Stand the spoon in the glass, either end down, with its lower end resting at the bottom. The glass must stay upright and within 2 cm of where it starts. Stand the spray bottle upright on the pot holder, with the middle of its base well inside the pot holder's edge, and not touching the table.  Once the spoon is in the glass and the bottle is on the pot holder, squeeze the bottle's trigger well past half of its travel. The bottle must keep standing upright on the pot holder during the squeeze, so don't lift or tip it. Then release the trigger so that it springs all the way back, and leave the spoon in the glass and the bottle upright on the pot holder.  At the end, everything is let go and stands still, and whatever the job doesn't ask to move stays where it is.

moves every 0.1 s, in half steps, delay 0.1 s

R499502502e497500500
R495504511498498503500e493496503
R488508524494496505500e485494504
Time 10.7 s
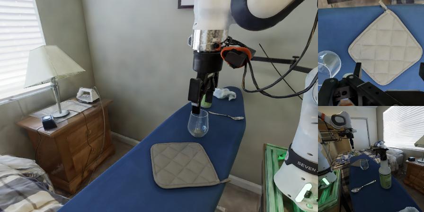C525 R538562371500600500441500419087e649467338

R481514541491492509500e475488507
R476520559488490514500e463484511
R472528575486490517500e454480514
R472534593485490519500e446478521
R476538608488490521500e440476526
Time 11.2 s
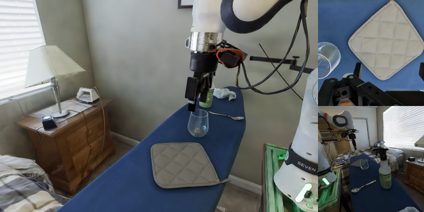C525 R535565379494600495445493417087e645465340

R483542625490490525500e437476531
R493546639494490525500e435478537
R508550652499492526500e436480543
R524554661504492525500e437482548
R543558669508494523500e439484552
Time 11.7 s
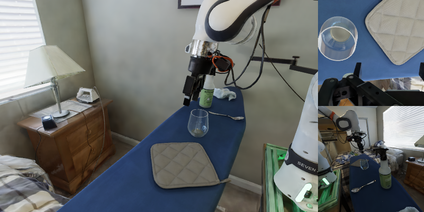C525 R535573407478597491452481414087e634461346

R563562671513496519500e442488555
R582564669519498515500e447490558
R599564662522500510500e453494557
R614562651524500507500e458496556
R623560638525502503500e464498555
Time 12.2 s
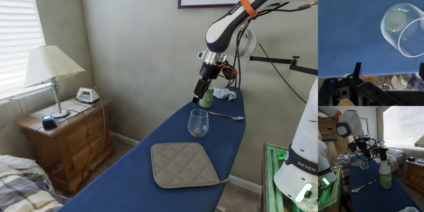C525 R551585438469595501454486412087e625459355

R629556622523502499500e470500553
R627550604522502493500e476502549
R620544587520502492500e480502542
R604534568517500493500e485504536
R582526550515500493500e488502528
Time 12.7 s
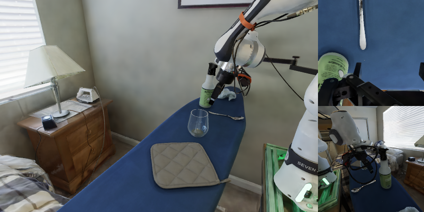C525 R575594457472595513452498412087e621459363

R556516535511500495500e493502520
R531508522508500499500e496502512
R515502513
R506498509
R504498508
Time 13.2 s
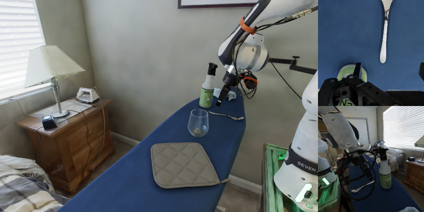C525 R581597460474595516452501412087e620460366

R504498508
R504498505
hold
hold
hold
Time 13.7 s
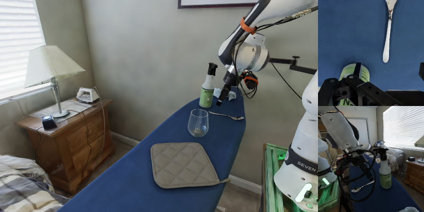C525 R582596461474595518452503412087e620460366

hold
hold
hold
hold
hold
R497526500500500500460
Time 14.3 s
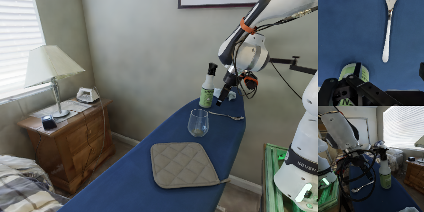C525 R582597461474595518452503412087e619460367

R494546501500500500460
R494562501500498497460
R498566503498498496460
R499550509499498494469
R499540516500498497478
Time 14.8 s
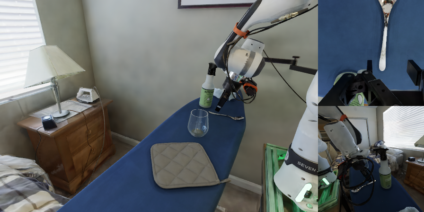C525 R581605459474595517452502412047e615461372

R496530519501498498487
R493526520
R493524520
R493522517
R491518516
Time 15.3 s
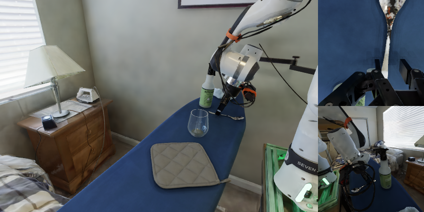C525 R582610459474595517452503412034e610462377

R490518515
R488518514
R488514514
R490510515
R492508511
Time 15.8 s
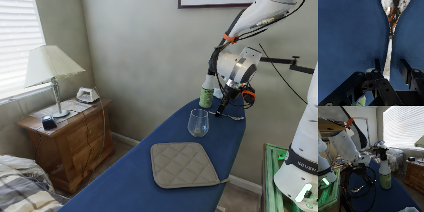C525 R582612460474595518452503412034e607463379

R492510511
R491510509
R491510509
R494510508
R495510507
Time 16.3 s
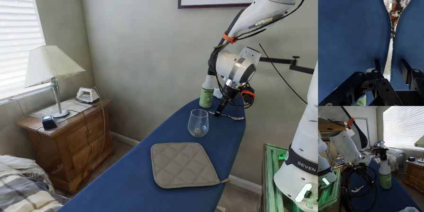C525 R581612461474595518452504412035e607463380

R500500500500500500500
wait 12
R500500500500500500466
R500500500500500500466
R500500500500500500469
R501502498500500500478
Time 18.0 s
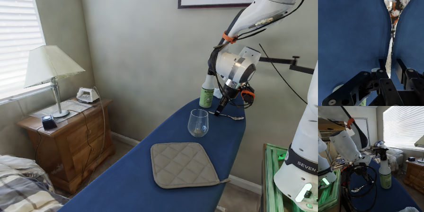C525 R581611461474595518452504412013e607463380

R501502498500500500488
R501502498500500500492
R500502500500500500492
R500502500500500500492
hold
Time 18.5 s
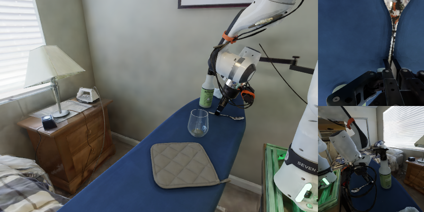C525 R581611461473595519452504412008e607463380

hold
hold
hold
R503462492
R506422487
R508382479
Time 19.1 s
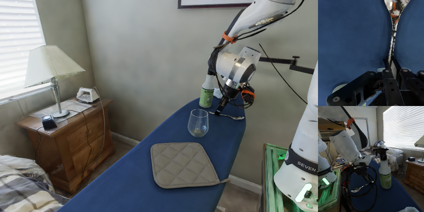C525 R582611461476595517454504412008e610463376

R506348470501504506492e637468339
R507330459500504510492e636476312
R508364457500504510492
R512368455500504507492
R514372452
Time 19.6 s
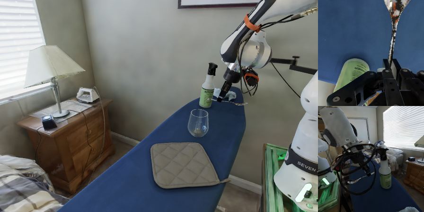C525 R582589460474595519453505412008e624460358

R516364453
R519354455
R521346459
R525344461
R526346462
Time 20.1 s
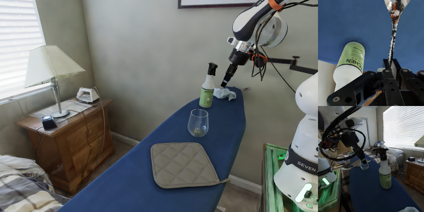C525 R582565455472594518454503411008e632462338

R526390470500504497492
R524432476498506496492
R524470480497506493492
R523490484496506492492
R522494489496506492492
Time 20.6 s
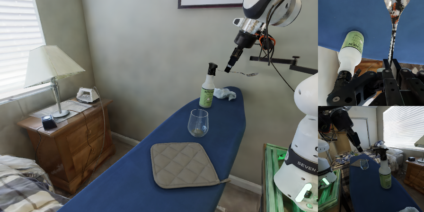C525 R583552453470593519454504411008e635466328

R522494489496506492492
R519490491497504493492
R512488494
R505490496
R501494498
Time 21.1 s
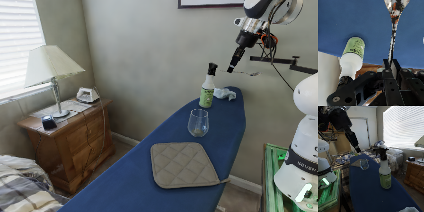C525 R585552451474595518452504412008e635466327

hold
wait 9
R498504499e499498504
R495506497497492498492e495494511
R490512490492482494492e490490522
R483516486487470491492e480484535
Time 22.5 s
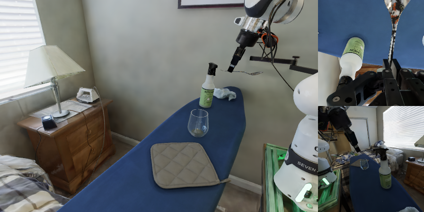C525 R585552450475595516454503411008e634466328

R475520483480460486492e470476553
R469522478474450484492e462472568
R461526472470440484492e453468584
R454528468463430486492e446468599
R447528460456422489492e439472611
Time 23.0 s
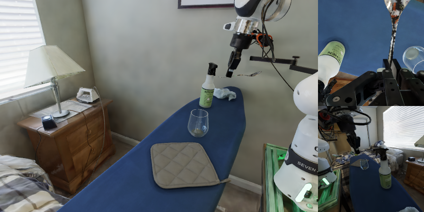C525 R582557444483599498479494402008e630463335

R442526454450416494492e434476622
R436522448444412500492e430482632
R434516441439410506492e428490638
R432510437432408513492e425500643
R431502435426410522492e425510645
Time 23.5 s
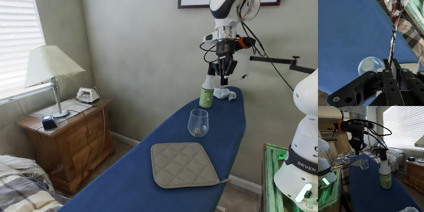C525 R573562431501592462530463412008e620459353

R431492435422412528492e426520648
R433484436417416535492e427532646
R435474440414420540492e429542643
R436466445410424545492e431550640
R438458452410432549492e436558633
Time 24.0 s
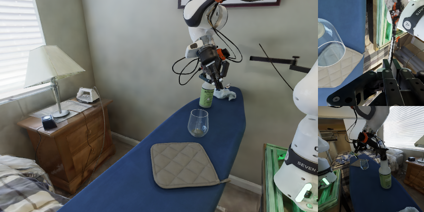C525 R564560413525562426576440475008e607463377

R444452461410440552492e442564625
R451448473411450550492e447568614
R457446482414458550492e452568603
R460446491418466547492e459568593
R465450498425472545492e464566582
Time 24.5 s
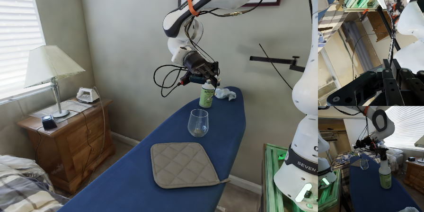C525 R558552406541530414587461528008e598472394

R469456503432478541492e471560570
R474462506443484536492e476552559
R477468508453490528492e481544545
R480474508467496523492e488532531
R483482507479500517492e493520520
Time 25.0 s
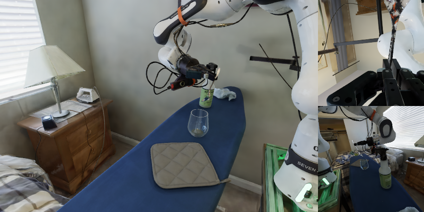C525 R556546405551508414586491550008e593481404

R485486504486502512492
R486488502490504510492
R487488501491504509492
R488490499493504507492
R491492499494504505492
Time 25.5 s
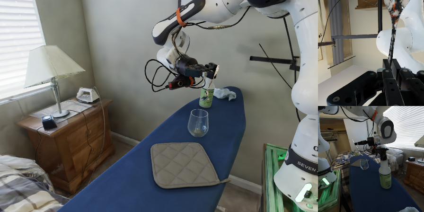C525 R554544406551505414586498551008e592483406

R496496499
R497500500
hold
hold
hold
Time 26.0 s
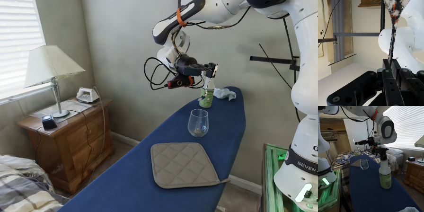C525 R554544406549504413587500549008e592484407

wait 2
R499528502
R498558503
R498562503
R498586506e502536538
R500600507e505544545
R501584506506498502492
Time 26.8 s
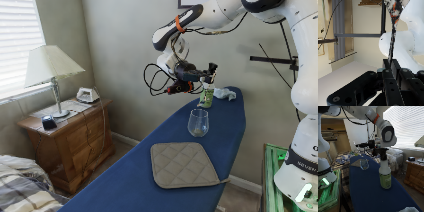C525 R553552406549502413587502549008e591488411

R499588509506500499492
R496590509507500497492
R495592511508498499492e506552543
R495582511508498499492e510550541
R495572511508498499492
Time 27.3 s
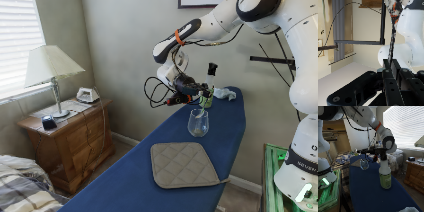C525 R553565407549501413587502549008e592494417

R494564513508500499492
R495558511508500499492
R494552508508498499492e512534525
R494546505510498497492e514532525
R494540505510498497492
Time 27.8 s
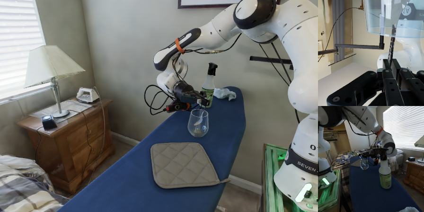C525 R552573409549501413587503549008e593501422

R495540507508500499492
R497540505508500499492
R497540505510498500492
R496534502510498500492e512520514
R497528500511498498492e514516512
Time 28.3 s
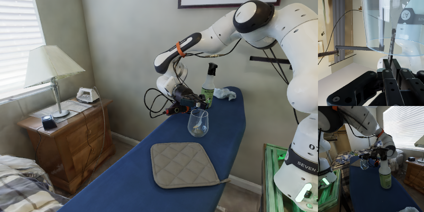C525 R552577409549501413587503549008e594505425

R497522500508500499492
R499520502508500499492
R499520502508500499492
R497520500510498497492
R498516499508498499492
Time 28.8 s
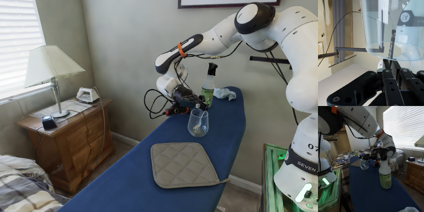C525 R552579410549502413587502549008e596507427

R498510499
R500506497
hold
hold
hold
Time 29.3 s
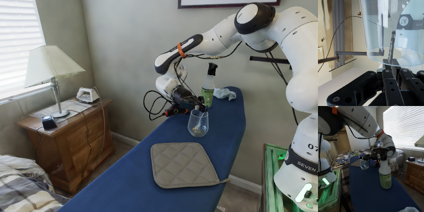C525 R551580410550504413587500550008e596508427

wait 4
R501498498500500500522
R502498501500500500522
R502498501500500500521
R502498501500500500512
hold
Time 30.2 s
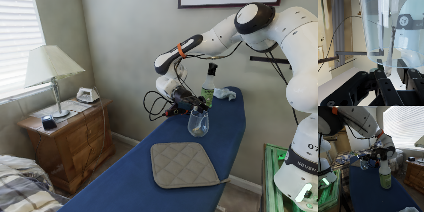C525 R551580409550504413587500550030e596508427

hold
hold
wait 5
R484496526500500500540
R469494551500500500540
R458494571500500500540
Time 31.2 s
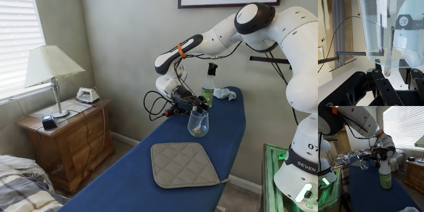C525 R551580410550505413587499550037e595508427

R454494576496500499540
R458500571494500498537
R470508550492500497528
R476512544492500497519
R481512541492500497511
